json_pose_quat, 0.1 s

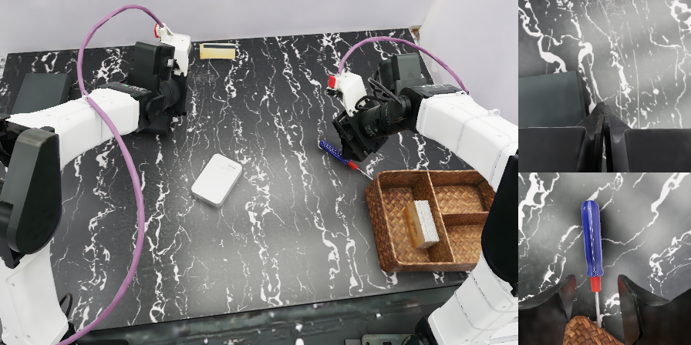R 405 -225 63, 35 35 -87, 72 -69 2, 42. L 517 153 62, 74 -14 -65, -20 -98 -2, 0. Camera 3 18 708, 46 -6 -89, -2 -100 6
{"right": {"position": [0.405, -0.225, 0.063], "rotation": [0.092, -0.888, -0.381, -0.238], "gripper": 0.042}, "left": {"position": [0.517, 0.153, 0.062], "rotation": [0.033, 0.905, -0.094, 0.414], "gripper": 0.000}}

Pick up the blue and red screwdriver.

{"right": {"position": [0.405, -0.221, 0.064], "rotation": [0.101, -0.887, -0.384, -0.235]}, "left": {"position": [0.519, 0.150, 0.081], "rotation": [0.042, 0.898, -0.090, 0.430]}}
